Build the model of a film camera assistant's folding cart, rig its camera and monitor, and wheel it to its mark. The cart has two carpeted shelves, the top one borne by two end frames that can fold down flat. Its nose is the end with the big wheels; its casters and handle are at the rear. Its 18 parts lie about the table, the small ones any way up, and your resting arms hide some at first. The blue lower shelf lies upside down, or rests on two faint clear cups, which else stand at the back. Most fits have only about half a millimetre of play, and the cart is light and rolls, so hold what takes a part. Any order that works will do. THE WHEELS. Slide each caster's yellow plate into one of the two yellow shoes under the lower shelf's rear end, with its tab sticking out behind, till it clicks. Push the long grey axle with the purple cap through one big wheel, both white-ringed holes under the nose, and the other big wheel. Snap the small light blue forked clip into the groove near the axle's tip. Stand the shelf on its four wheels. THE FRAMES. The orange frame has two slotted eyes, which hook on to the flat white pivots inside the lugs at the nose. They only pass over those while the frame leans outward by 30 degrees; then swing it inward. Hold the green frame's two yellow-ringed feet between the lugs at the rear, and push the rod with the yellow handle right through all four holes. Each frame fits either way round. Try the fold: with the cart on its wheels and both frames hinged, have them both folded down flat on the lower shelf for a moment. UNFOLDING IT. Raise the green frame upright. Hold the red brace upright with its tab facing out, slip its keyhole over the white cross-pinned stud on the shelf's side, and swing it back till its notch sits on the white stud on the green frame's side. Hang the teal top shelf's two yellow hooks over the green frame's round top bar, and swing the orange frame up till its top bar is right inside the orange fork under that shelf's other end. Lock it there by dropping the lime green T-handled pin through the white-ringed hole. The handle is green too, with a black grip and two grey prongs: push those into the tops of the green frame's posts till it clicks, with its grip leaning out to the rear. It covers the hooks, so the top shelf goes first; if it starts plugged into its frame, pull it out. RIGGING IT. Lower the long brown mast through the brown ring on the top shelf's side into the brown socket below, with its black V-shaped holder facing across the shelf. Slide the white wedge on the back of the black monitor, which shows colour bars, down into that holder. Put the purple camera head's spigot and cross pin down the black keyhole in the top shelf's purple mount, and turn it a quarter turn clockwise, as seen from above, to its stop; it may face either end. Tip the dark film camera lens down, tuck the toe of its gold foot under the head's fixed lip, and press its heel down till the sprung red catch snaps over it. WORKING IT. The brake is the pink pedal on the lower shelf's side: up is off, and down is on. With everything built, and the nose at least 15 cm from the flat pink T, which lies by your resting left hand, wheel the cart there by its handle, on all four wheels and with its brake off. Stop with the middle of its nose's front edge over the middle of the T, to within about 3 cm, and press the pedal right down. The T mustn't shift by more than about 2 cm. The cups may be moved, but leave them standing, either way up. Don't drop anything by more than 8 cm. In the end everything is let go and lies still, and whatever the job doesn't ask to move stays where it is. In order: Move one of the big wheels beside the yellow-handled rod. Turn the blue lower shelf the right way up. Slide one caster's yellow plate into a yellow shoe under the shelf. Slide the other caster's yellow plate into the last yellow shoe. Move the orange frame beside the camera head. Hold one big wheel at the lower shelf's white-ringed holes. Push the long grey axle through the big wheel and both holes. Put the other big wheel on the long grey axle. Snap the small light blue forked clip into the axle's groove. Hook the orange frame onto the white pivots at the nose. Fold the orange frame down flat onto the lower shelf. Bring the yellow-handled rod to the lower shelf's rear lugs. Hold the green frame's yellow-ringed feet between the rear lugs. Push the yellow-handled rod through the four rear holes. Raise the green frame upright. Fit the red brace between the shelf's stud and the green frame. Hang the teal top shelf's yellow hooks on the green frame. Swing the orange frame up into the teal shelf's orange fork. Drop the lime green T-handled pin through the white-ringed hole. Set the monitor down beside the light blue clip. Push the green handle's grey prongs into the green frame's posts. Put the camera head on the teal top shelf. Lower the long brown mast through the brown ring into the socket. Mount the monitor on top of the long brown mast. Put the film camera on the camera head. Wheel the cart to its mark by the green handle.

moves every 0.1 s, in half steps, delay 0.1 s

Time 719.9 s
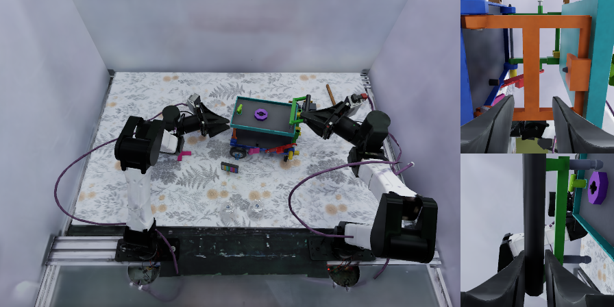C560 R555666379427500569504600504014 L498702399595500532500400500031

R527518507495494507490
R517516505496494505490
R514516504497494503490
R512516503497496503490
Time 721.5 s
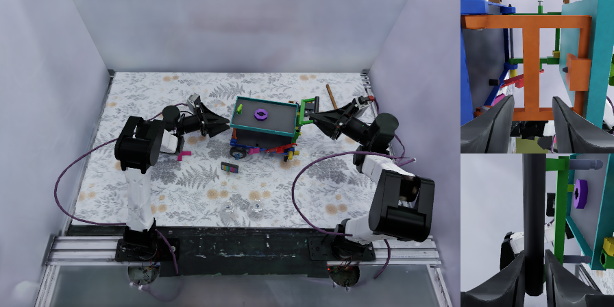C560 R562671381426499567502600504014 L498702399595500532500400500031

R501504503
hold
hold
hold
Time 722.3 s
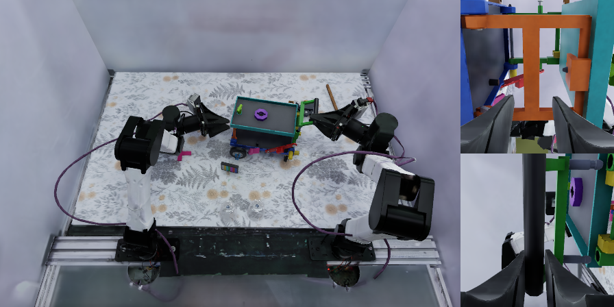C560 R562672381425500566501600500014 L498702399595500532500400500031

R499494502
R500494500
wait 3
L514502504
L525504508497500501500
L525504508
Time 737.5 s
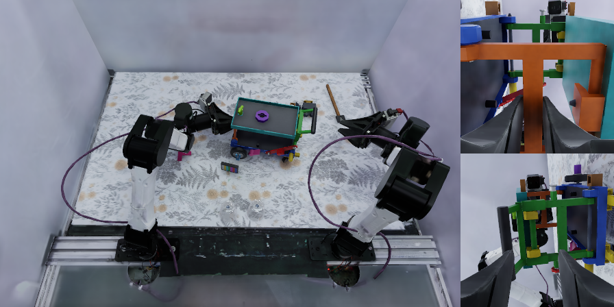C560 R593689388434516573515599492064 L508702401595501530501400501014

R503504573504490441511 L499500506
R471514566500488439507 L498500506
R461514566498486438500
R465510570501488437500
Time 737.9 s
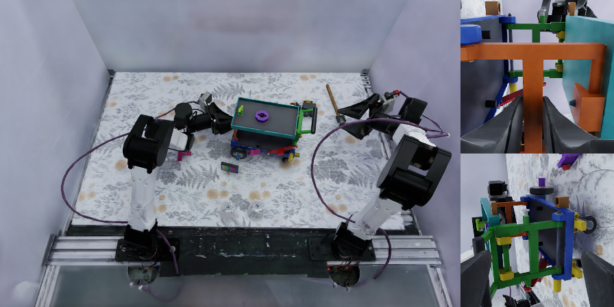C560 R590694397435535567540591491074 L508702401595501530501400501014

R470504574502490435500
R473502578504490434500
R474500580506490435500
R475498583505492437500
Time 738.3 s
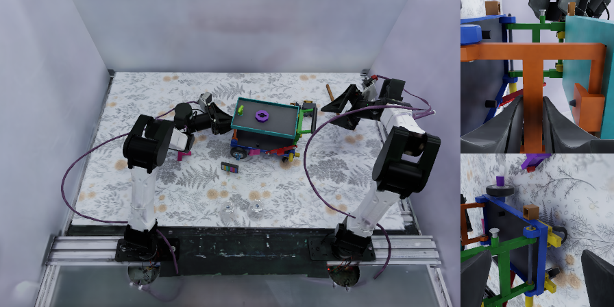C560 R582700405441556558565576492074 L508702401595501530501400501014

R475496583505492437500
R476492586507494438500
R476488586509492439500
R475488587509494439500
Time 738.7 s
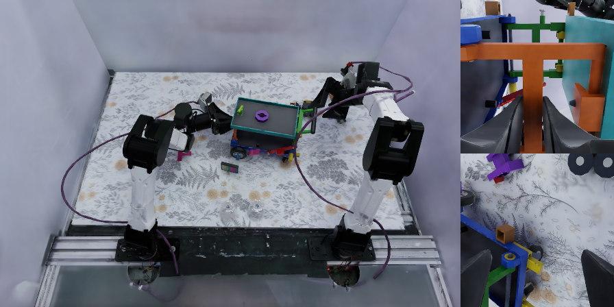C560 R575705414454574550584554497074 L508702401595501530501400501014

R475486587508494440500
R472488586508494440500
R470488581508492442500
R461494570509490443500
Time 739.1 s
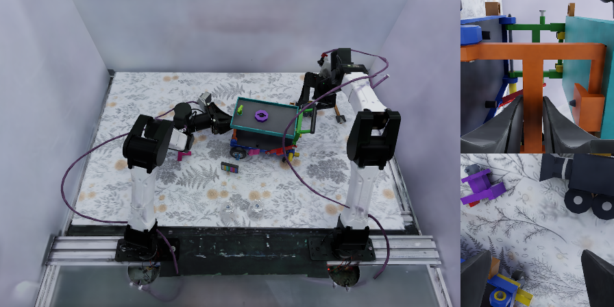C560 R569711424472586543596529505074 L508702401595501530501400501014

R452498560509488445500
R445504537509486454500
R438504521509484465500
R448496510511488474500
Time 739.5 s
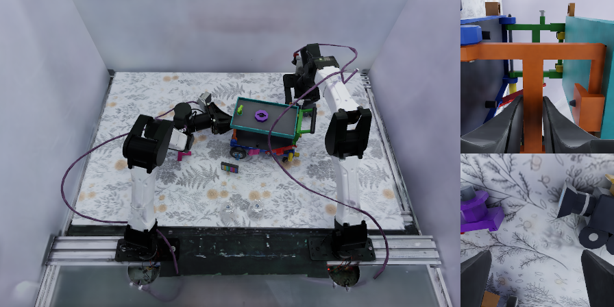C560 R559719427488593536598506518074 L508702401595501530501400501014

R454484511517490486500
R458478517522494494500
R460478517522496499500
R458462526527498503500
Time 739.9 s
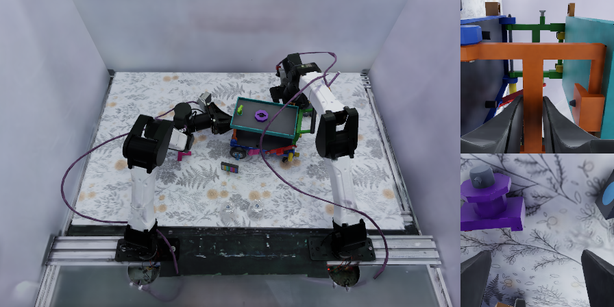C560 R554729420493596526596500527074 L508702401595501530501400501014

R458436541534498506500
R459428545537500510500
R463424545535502509500
R465424546535502509500
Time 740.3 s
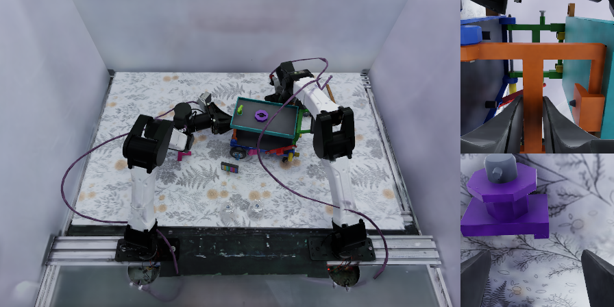C560 R551732417493597525595499531074 L508702401595501530501400501014

R465424546535502509500
R464428543534502508500
R465428541533502510500
R465428541531502509500
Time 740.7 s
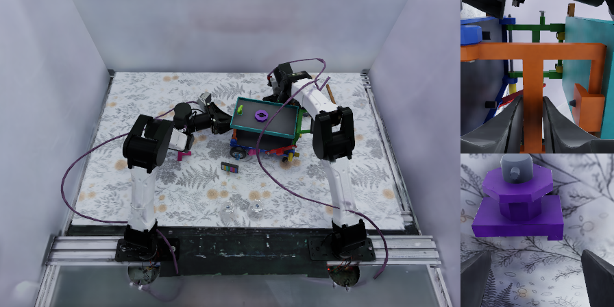C560 R549732417492596527595499532074 L508702401595501530501400501014

R467430540531504509500
R468430538528504510500
R470430539528504510500
R471430537528504510500
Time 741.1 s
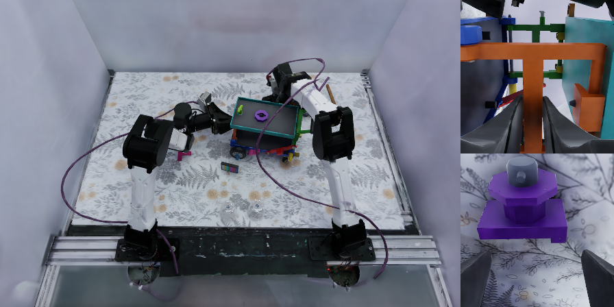C560 R549732418492596528594498533074 L508702401595501530501400501014

R471430537528504510500
R471430537528504510500
R473432536526504509500
R483444534523506508500
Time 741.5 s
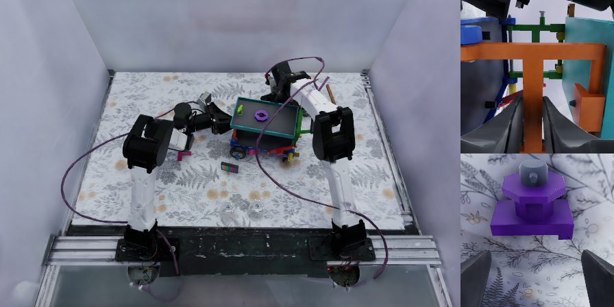C560 R545727419490594533594498534074 L508702401595501530501400501014

R495466526515508506500
R503490519507508503500
R506504511
R508506506
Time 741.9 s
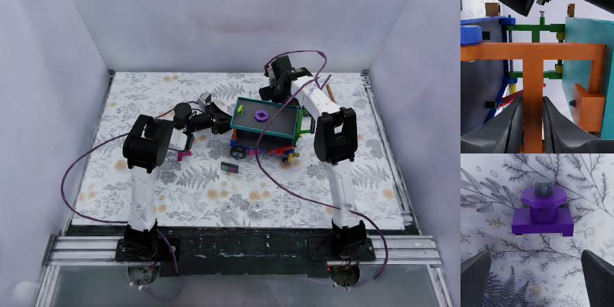C560 R544722422488591540595498532074 L508702401595501530501400501014

R507508503
R504506502
R502506501
R502506501
R502506501
R502506501
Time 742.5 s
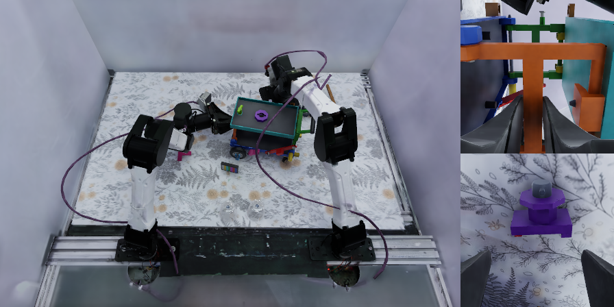C560 R544722423489591540595498531074 L508702401595501530501400501014

R503508499
R503510499
R503510499
R503508499
R503508499
R501506498
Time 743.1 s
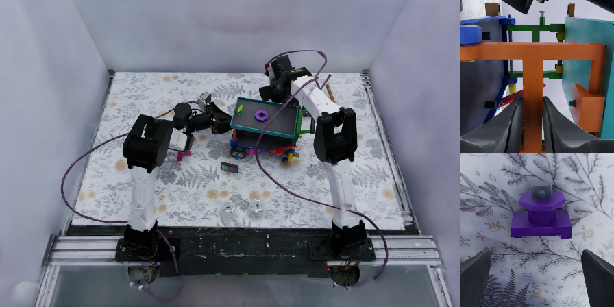C560 R544723423489591540595498531074 L508702401595501530501400501014

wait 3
R499510506
R499520513497498501500
R499520513
R500524511
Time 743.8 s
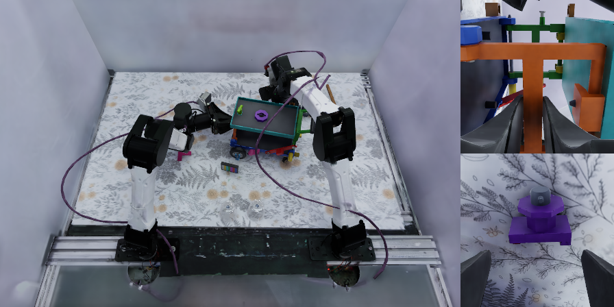C560 R544725425489591540595498531074 L508702401595501530501400501014

R499520506
R498516510
R495514511
R496516509
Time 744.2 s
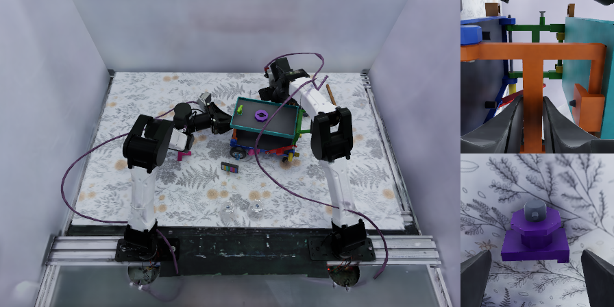C560 R544728426489592539595498530074 L508702401595501530501400501014

R497516507
R496516509
R496510509
R496506509
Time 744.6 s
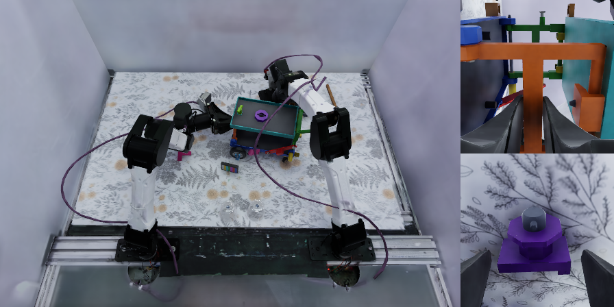C560 R544731426490592538595498530074 L508702401595501530501400501014

R495502507
R496500505
R496502505
R496502505
R497502503
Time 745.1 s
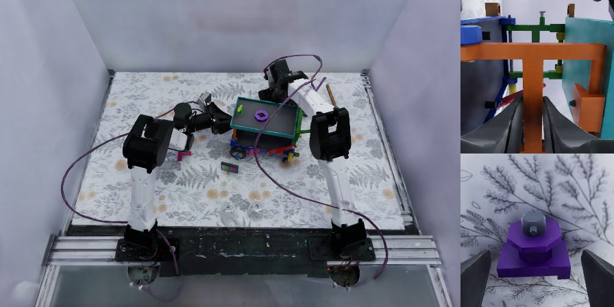C560 R544731427489592539595498531074 L508702401595501530501400501014

hold
hold
hold
hold
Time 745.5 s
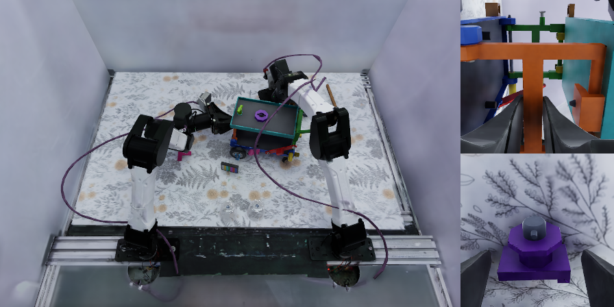C560 R544731427489591539595498531074 L508702401595501530501400501014

hold
R501502498498502499460
R502502496498502499460
R502502496498502499460
